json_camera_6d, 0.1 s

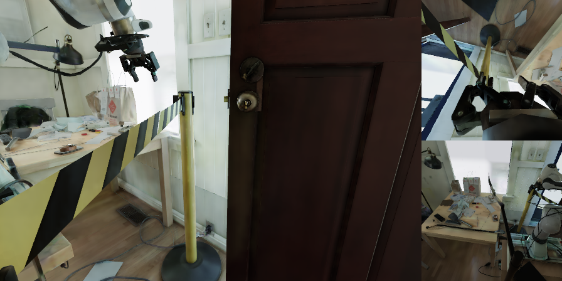R -248 -227 793, 18 77 61, -92 -8 38, 88. Camera 325, -1 -96 -28
{"arm": {"position": [-0.248, -0.227, 0.793], "rotation": [-0.345, 0.632, -0.694, -0.921, -0.084, 0.380], "gripper": 0.088}}

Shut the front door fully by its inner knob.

{"arm": {"position": [-0.216, -0.241, 0.766], "rotation": [-0.361, 0.658, -0.661, -0.914, -0.110, 0.390], "gripper": 0.088}}
